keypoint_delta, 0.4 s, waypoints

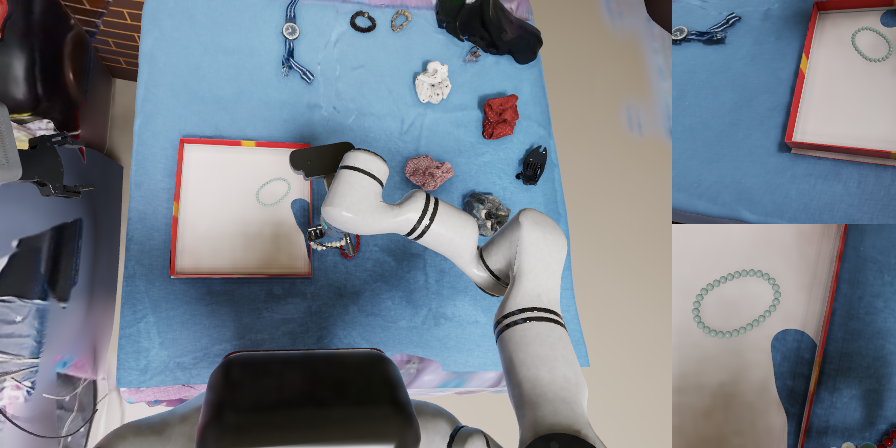R 84 786 146, 1 100 0, 97 -1 24, 45. L -328 689 231, 40 86 32, 21 25 -94, 63. Camera 861, 12 97 21, 99 -12 0

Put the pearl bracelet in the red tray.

R437502489479499500519499501 L500500500501501496499499504
